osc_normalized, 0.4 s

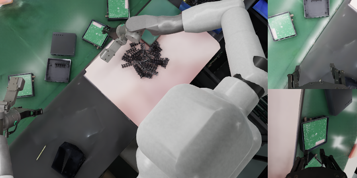R 512 -167 53, 55 15 -82, 79 23 58, 28. L 481 282 164, 15 -20 -97, -79 -62 0, 72. Camera 132 68 1154, 11 -12 -99, -73 -68 0

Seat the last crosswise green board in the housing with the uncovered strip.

[0.000, 0.000, 0.000, 0.000, 0.000, 0.000, 0.21, -0.013, 0.039, 0.022, 0.004, 0.000, -0.001, -1.00]
